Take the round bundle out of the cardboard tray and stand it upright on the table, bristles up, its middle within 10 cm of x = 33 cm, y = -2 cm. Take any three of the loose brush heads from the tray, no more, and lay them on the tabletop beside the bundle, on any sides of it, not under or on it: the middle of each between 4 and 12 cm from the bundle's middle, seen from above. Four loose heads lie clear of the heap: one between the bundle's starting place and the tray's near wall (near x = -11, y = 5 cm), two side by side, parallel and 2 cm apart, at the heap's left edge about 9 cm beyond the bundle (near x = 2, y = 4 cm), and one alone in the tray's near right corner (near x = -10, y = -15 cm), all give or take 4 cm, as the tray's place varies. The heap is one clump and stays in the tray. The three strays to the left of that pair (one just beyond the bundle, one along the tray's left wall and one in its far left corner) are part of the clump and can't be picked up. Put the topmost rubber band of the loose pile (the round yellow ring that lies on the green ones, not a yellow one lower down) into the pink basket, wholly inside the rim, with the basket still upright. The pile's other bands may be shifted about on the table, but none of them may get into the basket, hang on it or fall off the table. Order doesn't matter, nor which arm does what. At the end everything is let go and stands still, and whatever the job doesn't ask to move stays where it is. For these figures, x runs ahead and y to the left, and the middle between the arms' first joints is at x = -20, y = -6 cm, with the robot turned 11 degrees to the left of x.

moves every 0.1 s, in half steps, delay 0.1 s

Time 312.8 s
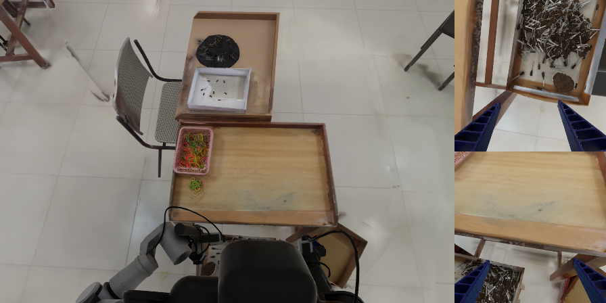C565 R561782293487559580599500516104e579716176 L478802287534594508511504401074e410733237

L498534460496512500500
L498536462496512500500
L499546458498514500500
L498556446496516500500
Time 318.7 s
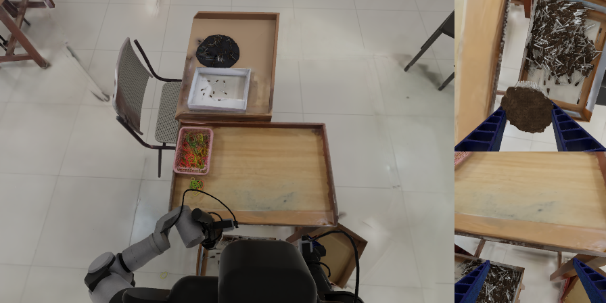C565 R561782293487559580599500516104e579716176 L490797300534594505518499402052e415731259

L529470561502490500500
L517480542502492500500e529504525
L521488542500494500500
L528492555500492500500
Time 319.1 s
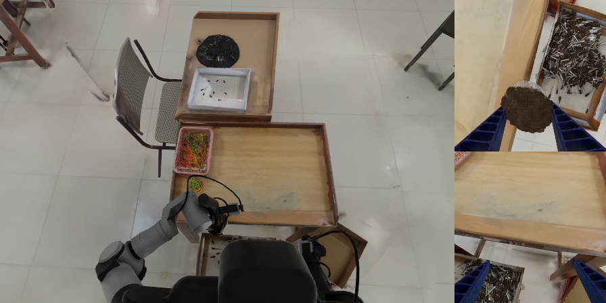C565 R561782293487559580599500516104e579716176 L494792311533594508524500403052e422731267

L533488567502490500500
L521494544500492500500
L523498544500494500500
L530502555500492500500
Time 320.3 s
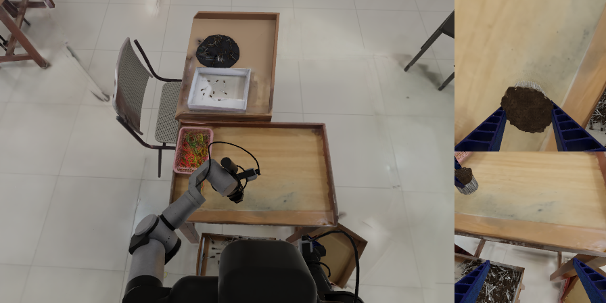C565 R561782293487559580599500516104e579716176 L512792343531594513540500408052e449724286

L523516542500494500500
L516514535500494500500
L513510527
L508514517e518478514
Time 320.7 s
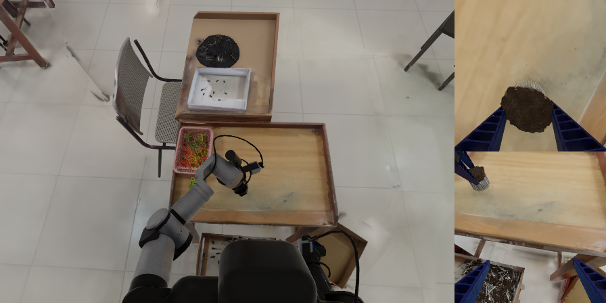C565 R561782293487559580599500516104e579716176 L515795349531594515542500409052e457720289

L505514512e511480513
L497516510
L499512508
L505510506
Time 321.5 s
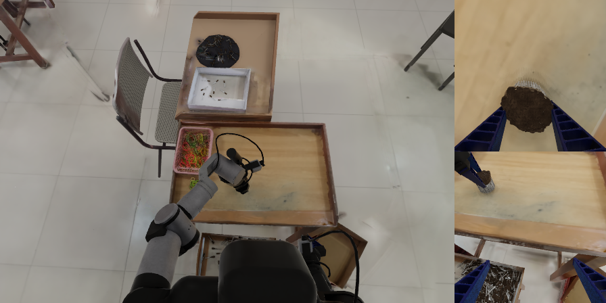C565 R561782293487559580599500516104e579716176 L517801353531594515543500410052e462716291

L502500502500498500521
L500500500500500500522e497492506
L500500500500500500514e497492506
L494500505
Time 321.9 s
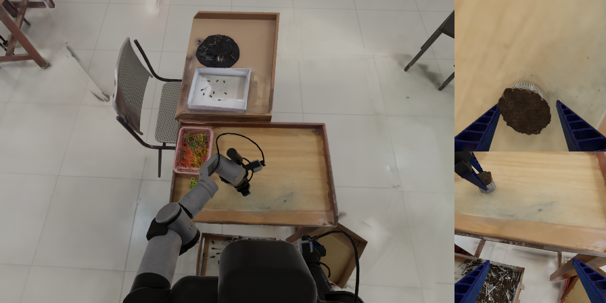C565 R561782293487559580599500516104e579716176 L517801353532594514543499410071e463715291

hold
hold
hold
hold
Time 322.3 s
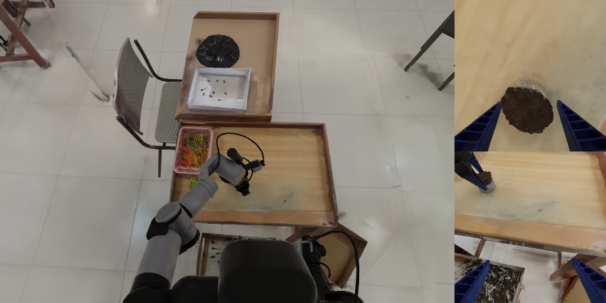C565 R561782293487559580599500516104e579716176 L517801353531594515543500410072e463715291

hold
hold
hold
L500474500500504500500
L500446498500508500500
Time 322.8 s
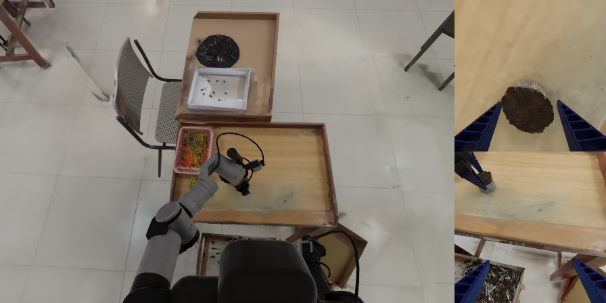C565 R561782293487559580599500516104e579716176 L517799353531594514543499410072e460715292

L489438471502514500460
L476444444502520500460
L466480431500520500460
L471500435500514498472
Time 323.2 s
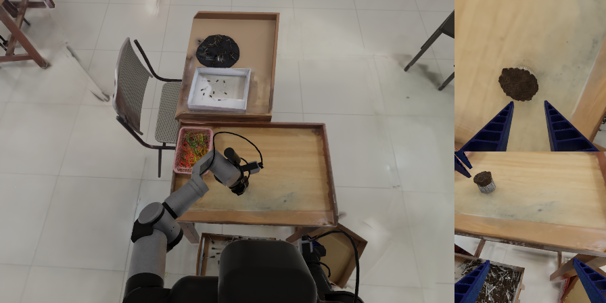C565 R561782293487559580599500516104e579716176 L513789346532594512534500406034e449716291

L466512431498512500484
L481508456500508500494
L481508456500508500500
L472508445500510500500
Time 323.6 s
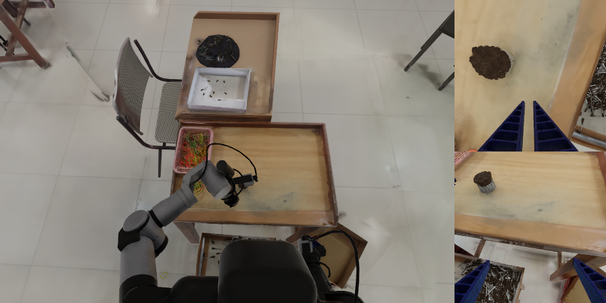C565 R561782293487559580599500516104e579716176 L507790335533594509527500404013e438721286

L463512434500510500500
L479508456500508500500
L481510456500508500500
L472510447500510500500
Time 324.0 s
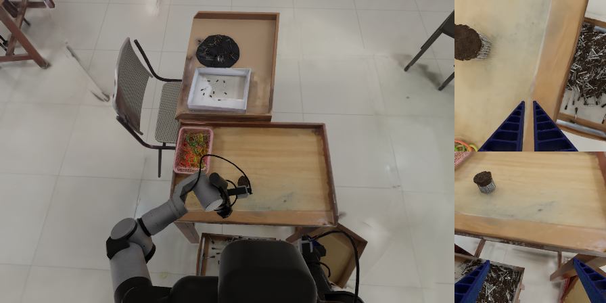C565 R561782293487559580599500516104e579716176 L501792325533594508521500402013e429723281

L465516433498512500500
L481510458500508498500
L484518460500508500500
L477528450500512500500
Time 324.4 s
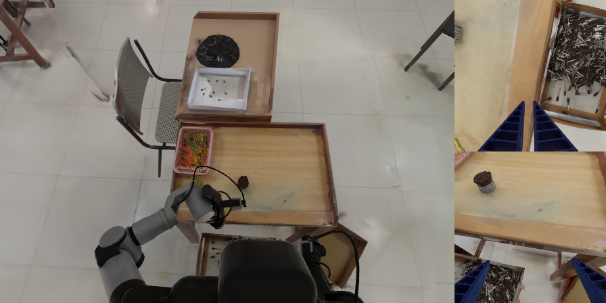C565 R561782293487559580599500516104e579716176 L496795315534594505515500401013e421724275

L469536439498514500500
L482524462500508500500
L486530467500506500500
L486544461500510500500
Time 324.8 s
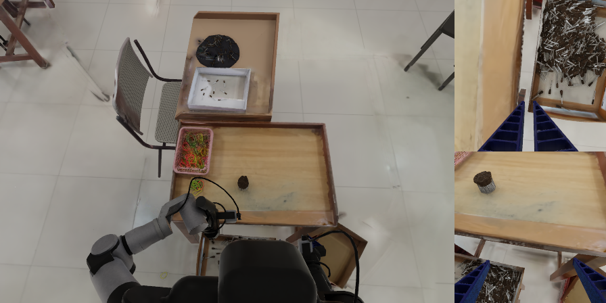C565 R561782293487559580599500516104e579716176 L491801306534594503508500400013e416726269

L479556450498512500500
L486536467500508500500
L487540473500506500500
L491554471500510500500
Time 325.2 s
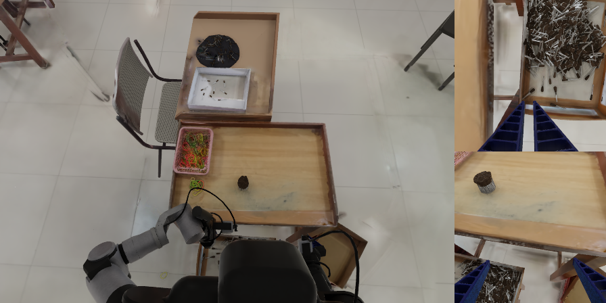C565 R561782293487559580599500516104e579716176 L488810299535594501500501400013e413728263

L484568462498510502500
L493542477498506500500
L491542477498506500500
L493554475500510500500
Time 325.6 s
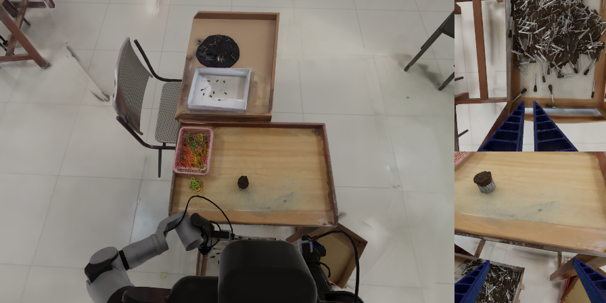C565 R561782293487559580599500516104e579716176 L486821294535594499495501400013e414730260

L488568463498510500500
L493542477498506500500e510516483
L495544488498504500500
L502550500
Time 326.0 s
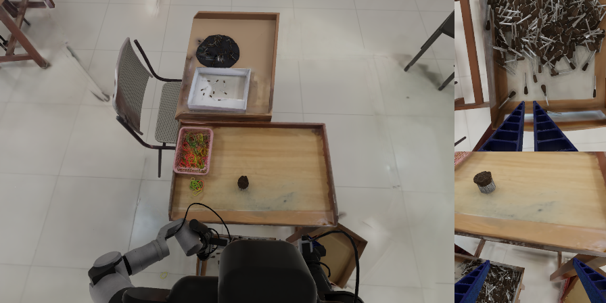C565 R561782293487559580599500516104e579716176 L484830289534594496489500401013e416733257

L498552496500502502500
L499542494
L500532496500504500500e514500517
L500524502e511496523
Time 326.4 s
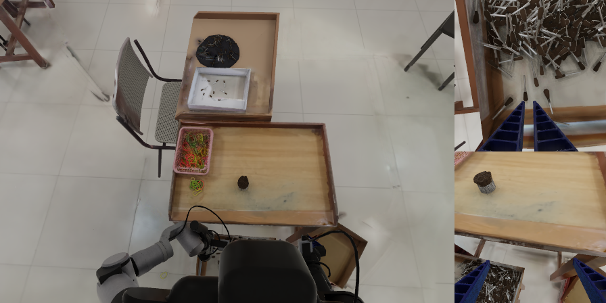C565 R561782293487559580599500516104e579716176 L485840289534594496488500401013e420735257

L499520508
L504516504
L504514502
L502512504e508494519
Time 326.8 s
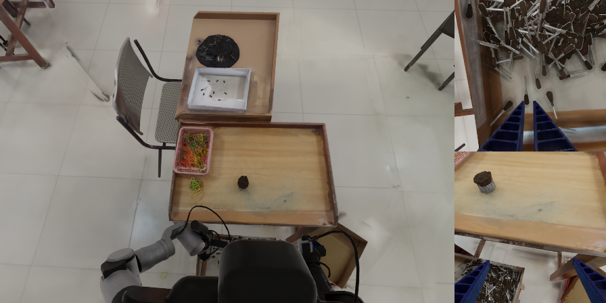C565 R561782293487559580599500516104e579716176 L485843290534594496487500401013e423735260

L502510504e507492523
L498510504
L500512502
L504506500
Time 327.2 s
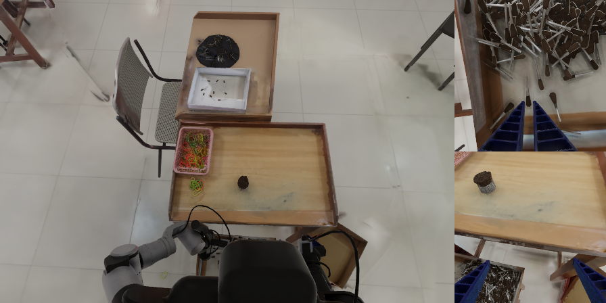C565 R561782293487559580599500516104e579716176 L485846291534594496487500401013e424735263

hold
Le501496508
Le501496508
hold
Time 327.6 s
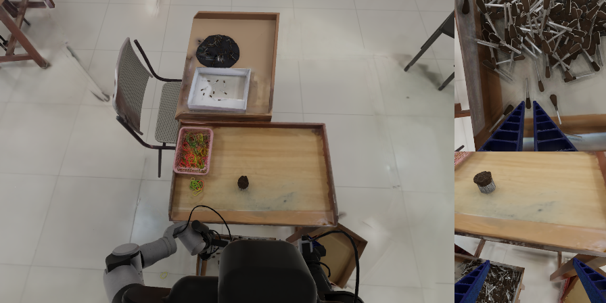C565 R561782293487559580599500516104e579716176 L485846291534594496487500401013e425735264

hold
hold
L504504500
L506508501
L506508501
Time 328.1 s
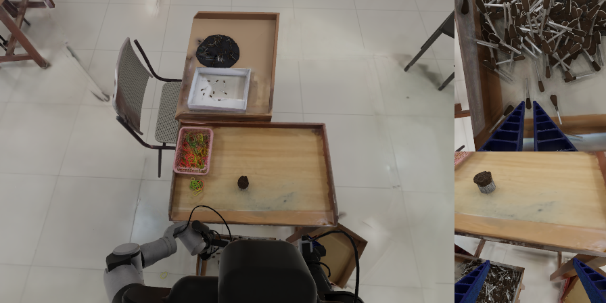C565 R561782293487559580599500516104e579716176 L485847291534594496486500401013e425735264

L504508502
L506508499e510494519
L506506501e510492521
L500506502
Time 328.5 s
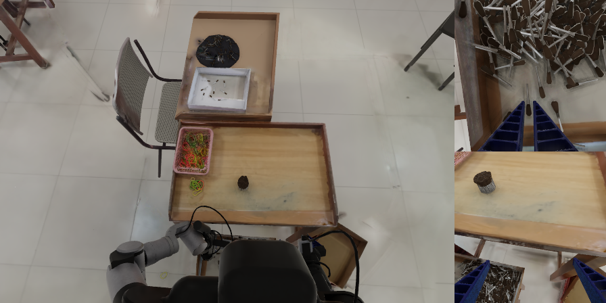C565 R561782293487559580599500516104e579716176 L487848291534594496487500401013e427735265

L500506500
L502504500
L500504500
L500504500e506492515
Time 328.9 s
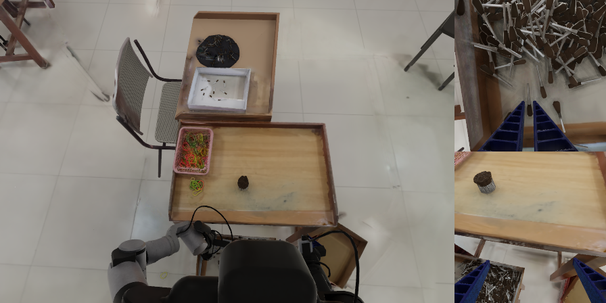C565 R561782293487559580599500516104e579716176 L486849291534594496486500401013e428734267

L502504500e506492517
L496504502
L498504500
L502504500
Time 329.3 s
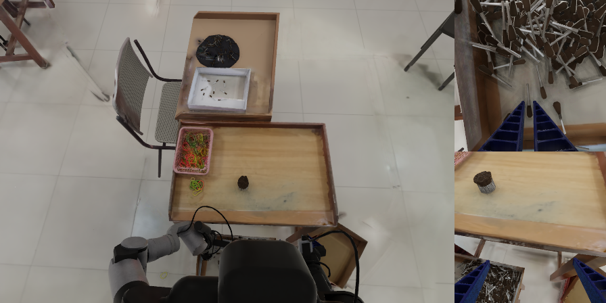C565 R561782293487559580599500516104e579716176 L487850291534594496486500401013e428733268

L502504500
L500506500e507494513
L500500500
L500500500
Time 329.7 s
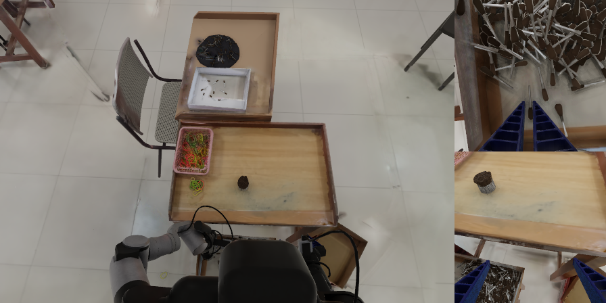C565 R561782293487559580599500516104e579716176 L487850291535594496487500401012e429733269

L500504500
hold
hold
L500502500
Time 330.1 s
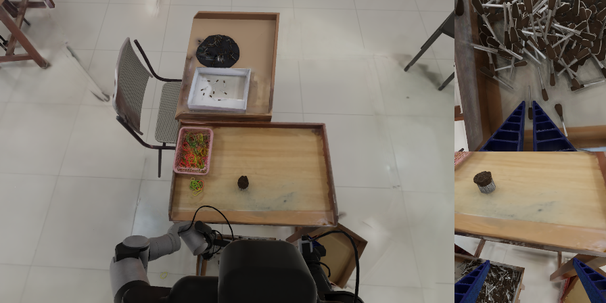C565 R561782293487559580599500516104e579716176 L487850291534594496486500401012e429733269

L500502500500498498487
L500502500500498498487
L498502496
L496502498
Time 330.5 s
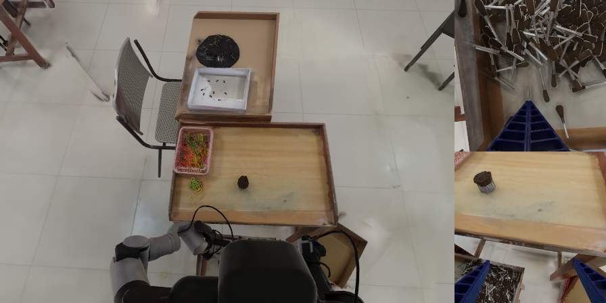C565 R561782293487559580599500516104e579716176 L488850291535594496487501401002e429733269

L496502498
L496502498
L496496498
L496488498
